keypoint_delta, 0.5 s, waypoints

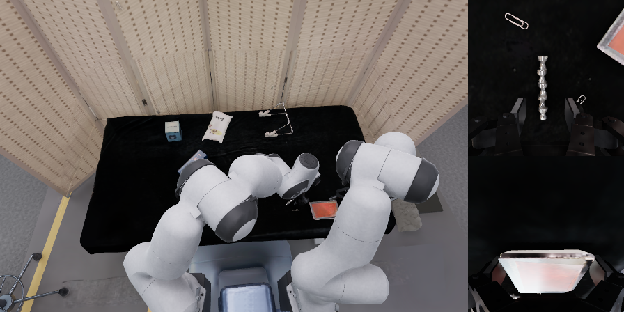R 432 1136 414, -67 74 -6, 9 0 -100, 83. L 241 1100 453, 0 100 -1, 61 0 -79, 40. Camera 1148, -2 85 53, 100 2 0

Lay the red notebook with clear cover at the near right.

R500500500500500504500500496 L499503501496501504502500497
